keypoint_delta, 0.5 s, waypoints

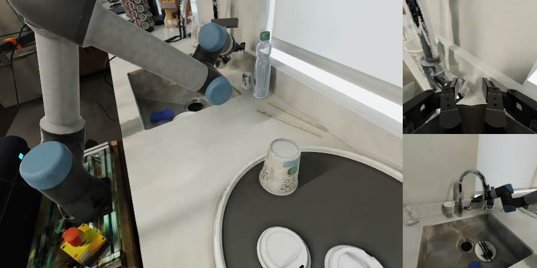R 82 328 843, 28 47 84, 95 1 -32, 37. Camera 627, -10 69 72, 99 14 0

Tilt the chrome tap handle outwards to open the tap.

R494482475496501501504501498
